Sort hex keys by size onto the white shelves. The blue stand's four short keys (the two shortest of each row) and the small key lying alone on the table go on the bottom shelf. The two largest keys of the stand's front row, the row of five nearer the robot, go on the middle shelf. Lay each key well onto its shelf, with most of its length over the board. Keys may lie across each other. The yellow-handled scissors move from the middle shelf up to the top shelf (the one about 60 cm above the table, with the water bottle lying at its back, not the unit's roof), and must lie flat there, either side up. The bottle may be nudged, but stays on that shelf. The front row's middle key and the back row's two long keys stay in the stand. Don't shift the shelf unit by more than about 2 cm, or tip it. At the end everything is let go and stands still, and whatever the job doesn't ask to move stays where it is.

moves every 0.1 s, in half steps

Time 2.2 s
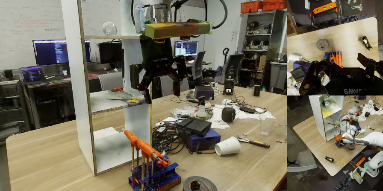C517 R515541363515599494410512457078e597451293

R491504528506494505468
R482506555511488511468
R467514609521476522472
R460520654529466528480
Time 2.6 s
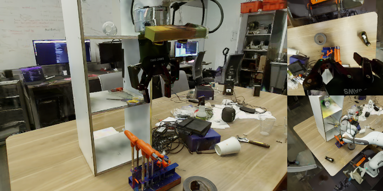C517 R510542372508600502413507452054e596451295

R456524682535460530489
R453526692538458530500
R450526690541458529500
R447524687542458528500
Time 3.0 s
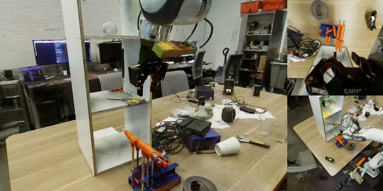C517 R503545399488597521423504436047e592452303

R445522683544458525500
R443520682545460523500
R439518681545462523500
R436516684545462523500
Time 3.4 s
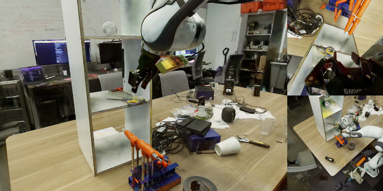C517 R496549425469587538436511424047e586455315

R444514662538468520500
R451510637532474515500
R461504591521482509500
R469494552512490507500
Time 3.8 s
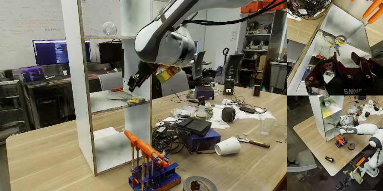C517 R491552443459579546444518419047e580460327

R476488527506494505500
R483484515505496504500
R487484510
R493488509
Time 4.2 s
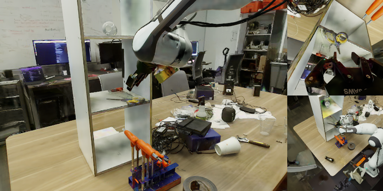C517 R489552444458578547445519419047e579461329

R494492508
R498498506
R499500504
hold
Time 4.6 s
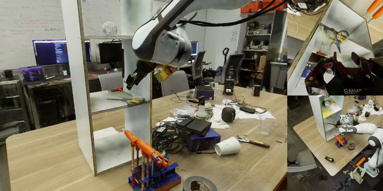C517 R489551445457577547446519418047e579461330

hold
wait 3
R491510508
R482518519
R466538540499498502500
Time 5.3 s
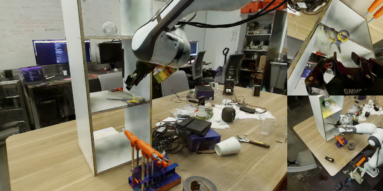C517 R488551446457577547446519418047e578461330

R451552558
R443562569500496503500
R439568577
R444564568
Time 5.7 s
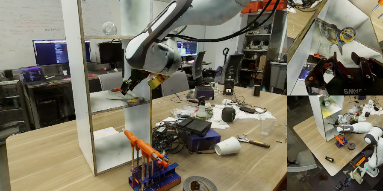C517 R482559453455577546446518418047e574468339

R453556557
R463546540
R471538528
R479528517
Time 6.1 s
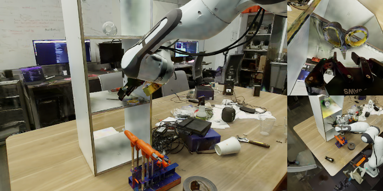C517 R477568460454576545446516418047e569476347

R483522512
R488512506
R490504503
R492500501
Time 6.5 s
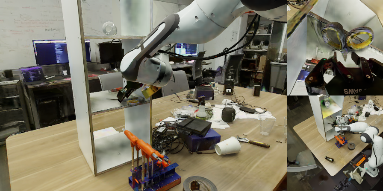C517 R476570461454576546446516418047e568478349

R493500499
R493500499502496497460
R494502498501498498460
R496502499501500498460
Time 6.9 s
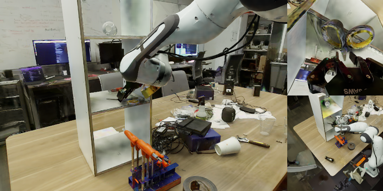C517 R475570461454576546447518417031e568479349

R498500499500500500465
R500502500500502500473
R503502500500502500479
R503500500499502502480
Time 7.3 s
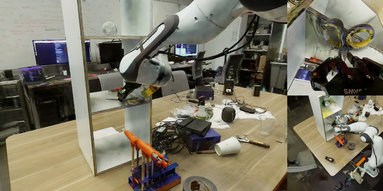C517 R475570461454576546448519417020e568479349

R503502500500502500480
R503502500
hold
hold
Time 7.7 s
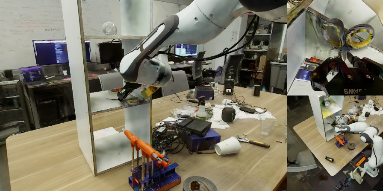C517 R475570461454576546447518417020e568479349

hold
R503490500
R504478498
R515460481
R525440461
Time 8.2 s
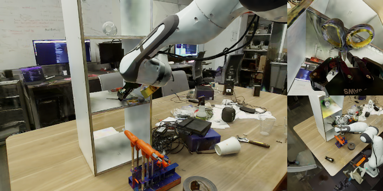C517 R475570461454576547447519417020e568479349

R532434449
R538436438
R534454448
R528472458
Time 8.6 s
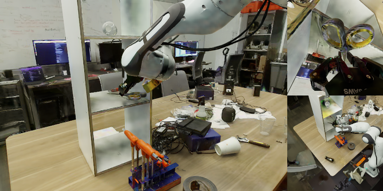C517 R477562457454575548447520418020e571473344

R522484469
R519490476
R515490481
R512486484
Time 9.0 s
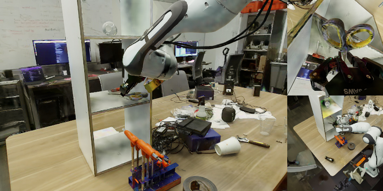C517 R479562456455576547447520418020e571471343

R510486485
R506488487
R501494488
R501500493
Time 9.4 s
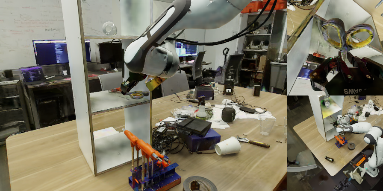C517 R480560454454576547446519418020e573469341

R500504497
R499504502
R499502504
R498502506
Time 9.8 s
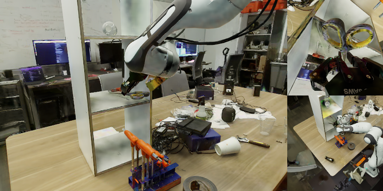C517 R480560453455576546447518417020e573469341

R496500505
R496500505
R496500505
R496500505
R496500505
R496500505
R496500505
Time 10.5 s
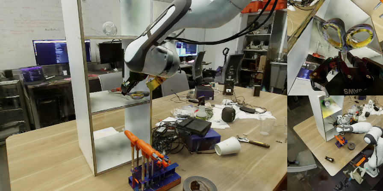C517 R480560453455576546447519417020e573469341

R496500505
R498502503
R498504503
R498504503
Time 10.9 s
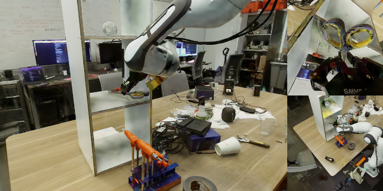C517 R480560453454576546447519417020e573469341

R498504503
hold
hold
hold
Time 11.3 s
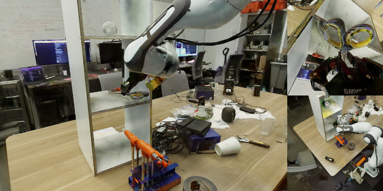C517 R480560454454576546447518417020e573469341

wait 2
R506480479
R512462459
R526426421500502500490
R542398385
R555378355497506500490
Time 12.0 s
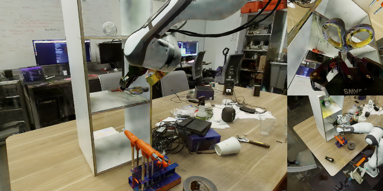C517 R480551448453575547448520417020e576465334

R563370339496508499490
R568364340494510498490
R567364347495510496490
R564356364497510495490
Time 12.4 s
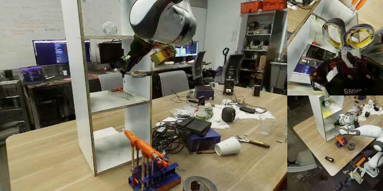C517 R483532431453575547447518417020e584455316

R557350379498512496490
R545342398498512496490
R534336412500514497490
R517346440500514497490
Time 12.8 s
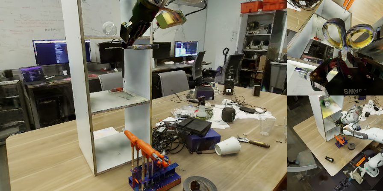C517 R487504414454575547445518419020e594451297

R502356466500514497490
R481390508500512497490
R465418544500512497490
R442458589497510498490
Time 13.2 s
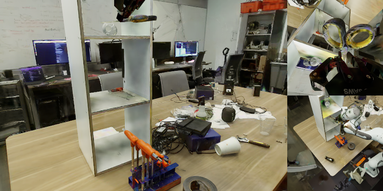C517 R484485411456575549443519420020e594451296

R422486622497510498490
R404508648497508498490
R395518662498508499490
R389520667497506500490
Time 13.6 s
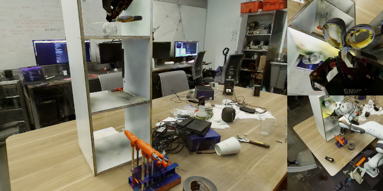C517 R473485426457576549443520420020e586454311

R387516666497506500490
R393514652499506502490
R398514639499508502490
R419518609500508503490
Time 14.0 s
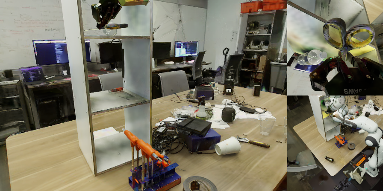C517 R458491448458577548443518420020e571467335

R438520586502508504490
R463514560503508502490
R480514538502508501490
R490506523503508500490
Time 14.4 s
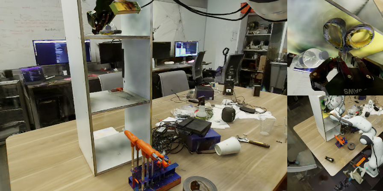C517 R452494456456577547443517420020e563477344

R496500512504508498490
R499496507504508498517
R501496506502508497517
R501496506502508497517
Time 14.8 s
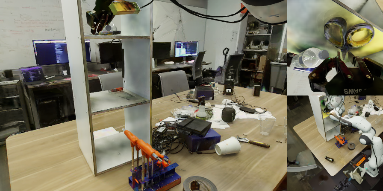C517 R451494457456576547442516420026e562479345

R502500507502508497510
R501502506502506497500
R500504503
R500504503
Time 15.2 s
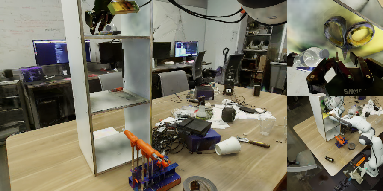C517 R451494457458576550440518422037e561479345

hold
hold
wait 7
R504486495
R506470492
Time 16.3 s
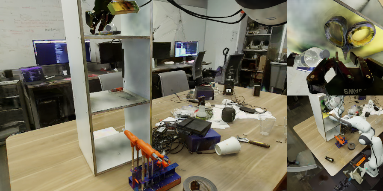C517 R452494458459576550440518422037e561479345

R523458467
R537452443
R560472407
R566492404
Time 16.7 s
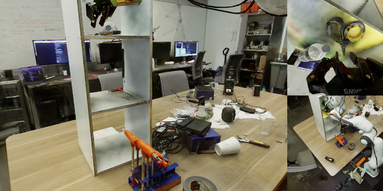C517 R454487453459575551440520422037e565474340

R587516373
R576526394
R593544369
R607554348497502498500
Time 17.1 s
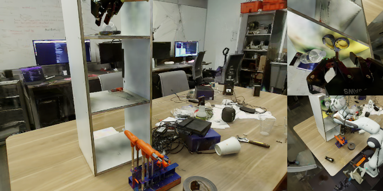C517 R462488440459576550441519422037e576461327

R614580335497508490500
R621598330499514482500
R611630343498524470515
R599654362499532459515
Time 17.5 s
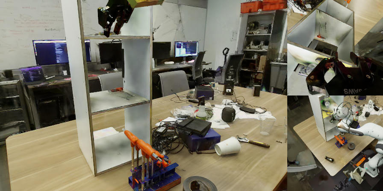C517 R475500419471581550438524426044e585453310

R584678380500538449512
R572686396499540446500
R561686410499540446500
R549684419501540447500
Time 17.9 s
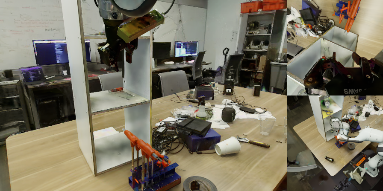C517 R486527403506585552433542439052e583453307

R535682423500538449500
R525684426500536452500
R517682427500536454500
R512680430500536454500
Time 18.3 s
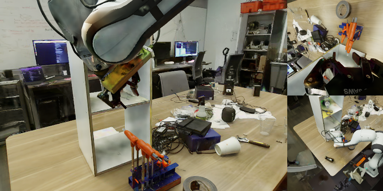C517 R492553391538578549436561453052e572459317

R508676435501534457500
R508676438499532459500
R519648469498524470500
R531618499498516480500
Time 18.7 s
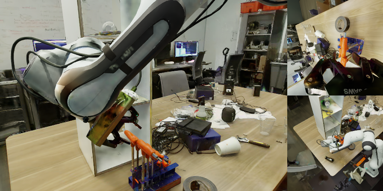C517 R495575383558569543442572462052e558470328

R527568511497508490500
R518526509
R506502499
R499494492
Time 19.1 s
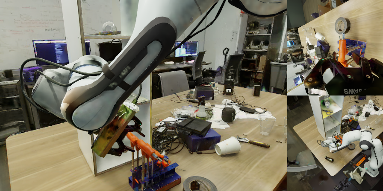C517 R498584385563567540444575465052e554475332

R500496490
R503498490
R504498488
R505498491
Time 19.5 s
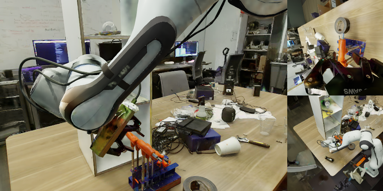C517 R497584385563567540444574464052e554475332

R506500492
R507500495
R508500496
R507500498
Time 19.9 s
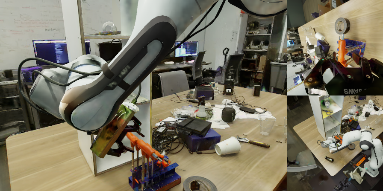C517 R497584384563567541444575464052e554475332

R504500498
hold
hold
hold
